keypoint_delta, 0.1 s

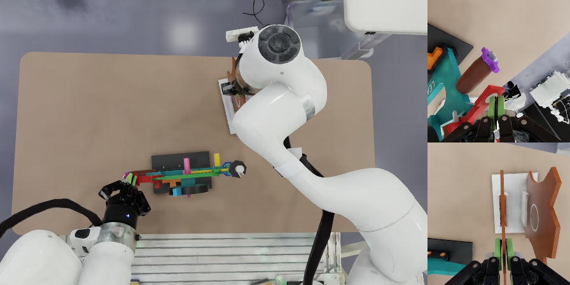R 126 809 207, -2 100 2, 97 2 22, 5. L -166 805 -32, 0 76 65, -80 -39 46, 0. Camera 1020, 6 99 8, 100 -6 0

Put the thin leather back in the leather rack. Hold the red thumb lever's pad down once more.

R500507503505500497496499495 L500500500
